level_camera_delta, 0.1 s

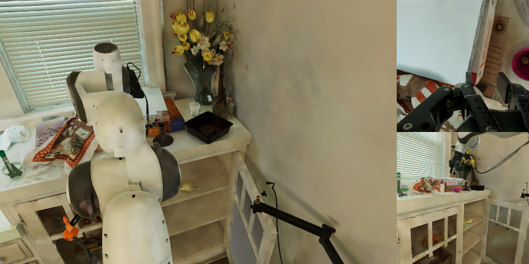R -339 554 897, -17 92 34, 40 38 -83, 36. Camera 718, 0 58 82, 100 0 0

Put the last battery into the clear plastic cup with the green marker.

R614512526501488480499
